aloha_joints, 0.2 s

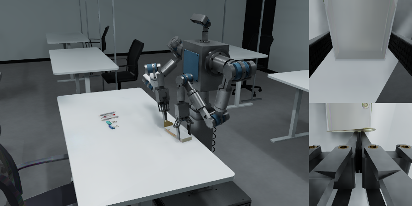R joints 142 -92 -132 -100 54 122 -31, 247 -28 63, -4 23 -97, 98 20 0, 0. L joints -86 -110 165 -118 16 145 15, 194 152 20, -4 16 -99, -98 -19 1, 73. Camera 951 1673 861, -32 -88 -34, -94 35 0
[-1.503, -1.914, 2.878, -2.064, 0.271, 2.528, 0.257, 0.79, 2.471, -1.600, -2.309, -1.738, 0.949, 2.122, -0.539, 0.00]

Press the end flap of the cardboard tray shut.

[-1.503, -1.914, 2.878, -2.064, 0.271, 2.528, 0.257, 0.69, 2.488, -1.630, -2.316, -1.706, 0.942, 2.121, -0.535, 0.00]
